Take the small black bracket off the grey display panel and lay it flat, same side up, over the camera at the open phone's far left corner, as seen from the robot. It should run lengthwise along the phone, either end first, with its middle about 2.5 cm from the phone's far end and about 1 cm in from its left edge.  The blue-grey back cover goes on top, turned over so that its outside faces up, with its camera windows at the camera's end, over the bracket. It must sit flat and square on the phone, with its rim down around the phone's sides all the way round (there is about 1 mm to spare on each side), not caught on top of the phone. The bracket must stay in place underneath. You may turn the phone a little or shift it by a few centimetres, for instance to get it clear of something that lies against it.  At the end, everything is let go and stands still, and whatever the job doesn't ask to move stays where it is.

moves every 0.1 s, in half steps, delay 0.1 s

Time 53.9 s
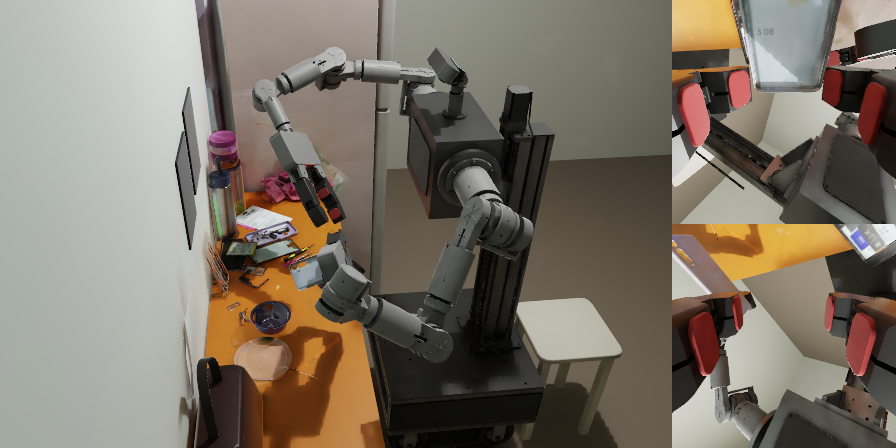C534 R496756635545566440540545579106e498675746 L509765597509540591472413540063e558753505

R493486477494502501500 L496488496510496501500
R493488477492502503500 L496490496510498499500
R491488477492502503500 L494488495510498499500
R491488477494502503500 L494488495510496501500
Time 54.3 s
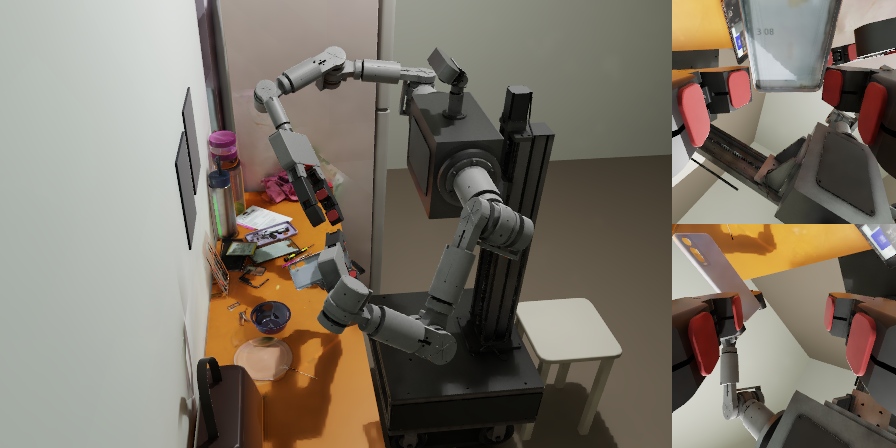C534 R493753629542563435541551576106e498675747 L507762595506533594471410533063e560755505

R491486475494502503500 L494488495510496501500
R491486475494502503500 L494488495510498501500
R491488475492502503500 L494488495508498501500
R493488475491502505500 L496488496508496499500
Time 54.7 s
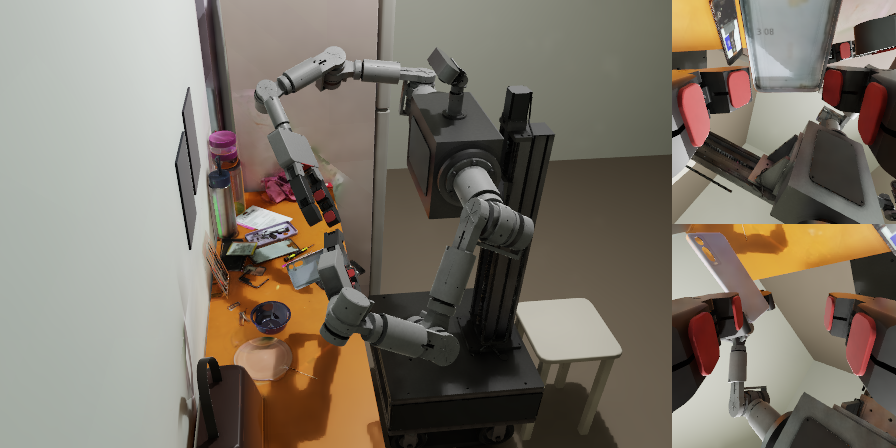C534 R492751624540561431540556573106e498675747 L506760594504526596471408526063e562757506

R493488477494502503500e504490496 L496488498510496499500
R491488477494502503500e505490492 L496490498510498501500
R491486475493502505500 L494488495510498501500
R491486475493502505500 L494488495510498501500
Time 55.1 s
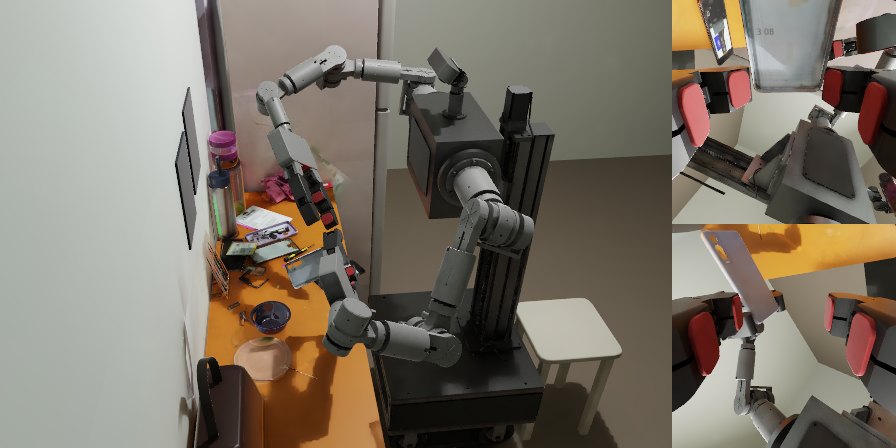C534 R490748620537559428540560570106e499674747 L505758593502520598471407520063e563758507

R489488475493502505500 L494488495510496499500
R491488475493502505500 L496488496510496499500
R491488475491502505500 L496488496510498501500
R491488475491502505500 L494488495508498501500
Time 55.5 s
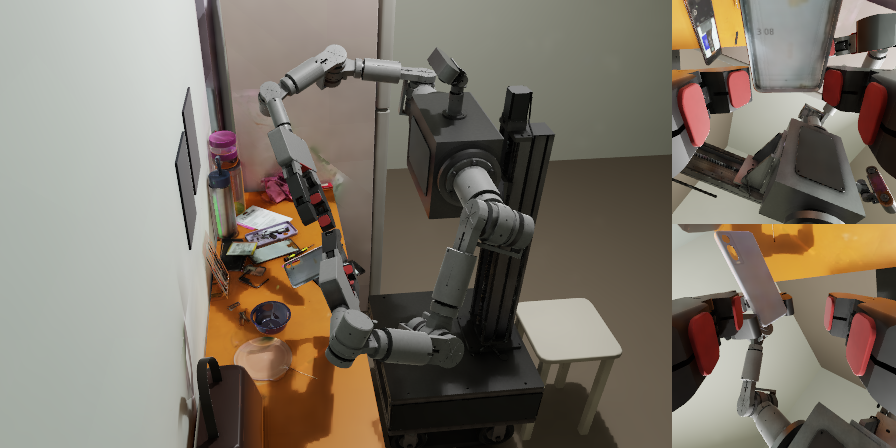C534 R488746615534556425538565566106e499674747 L504755592500513599470405512063e565760508

R491490477494502503500 L494488495508496501500
R491488477494502503500 L494488495510496501500
R491488477493502505500 L494488495510498499500
R489488475493502505500 L496488496510498499500
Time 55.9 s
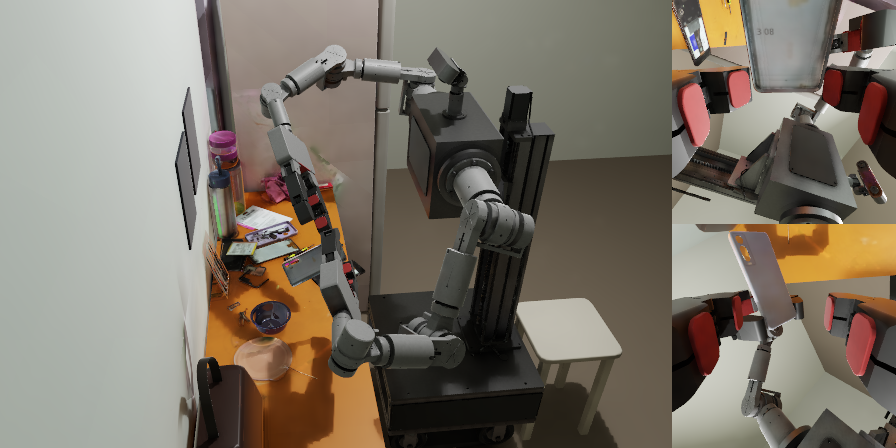C534 R486743610531554422537569562106e499674747 L503753591497507600470405506063e566761509

R491488475493502505500 L496488496510496501500
R491488475493502505500e505494492 L494488495510496501500
R491488475492502503500e503494490 L494488495510498501500
R491486475492502503500 L494488497510498499500
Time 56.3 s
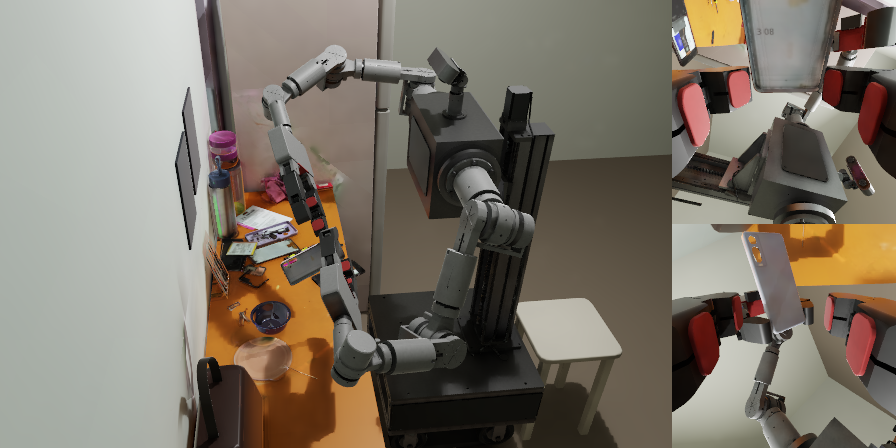C534 R484741605528550418535574558106e499674746 L502751590495500600471404498063e567763510

R493488477493502505500 L496488498508496499500
R491488477493502505500 L496488496508496501500
R491488477494502503500 L494488495510498501500
R491488475493502505500 L494488495510498501500
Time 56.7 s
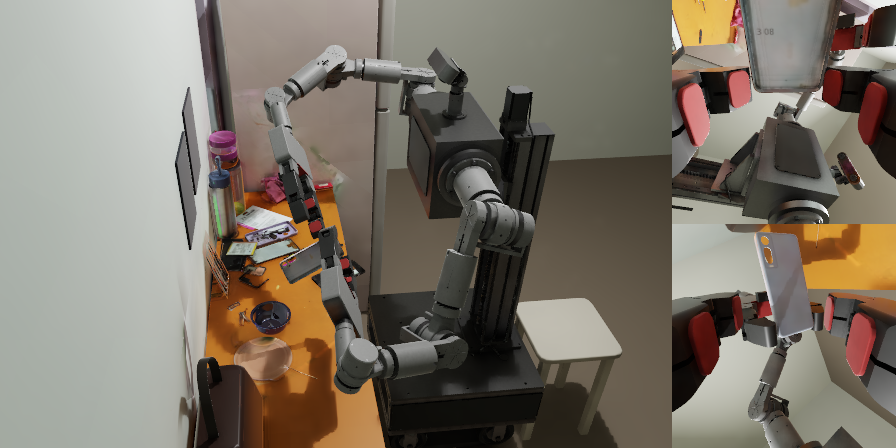C534 R482738600526547416533578554106e499674745 L501748590493493600471405491063e568765512

R491490475493502505500 L494488495510496501500
R491488475493502505500 L494488495510496501500
R491488475493502505500 L494488495510498499500
R491488477494502503500 L496488496508498499500
